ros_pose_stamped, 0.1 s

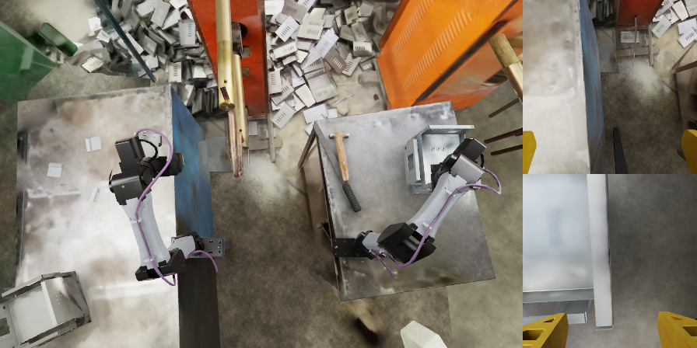R 206 -533 204, -4 -28 -96, -100 4 3, 56. L 275 359 307, 48 1 -88, 3 -100 1, 93. Camera 23 -6 1257, 21 5 -98, 0 -100 -5
right_pose: {position: {x: 0.2064, y: -0.5330, z: 0.2036}, orientation: {x: 0.686, y: -0.714, z: 0.089, w: 0.111}}
right_gripper: {position: 0.0563}
left_pose: {position: {x: 0.2747, y: 0.3591, z: 0.3066}, orientation: {x: -0.969, y: -0.016, z: -0.247, w: 0.001}}
left_gripper: {position: 0.0930}

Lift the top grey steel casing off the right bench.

right_pose: {position: {x: 0.2148, y: -0.5427, z: 0.1875}, orientation: {x: 0.694, y: -0.703, z: 0.116, w: 0.104}}
right_gripper: {position: 0.0560}
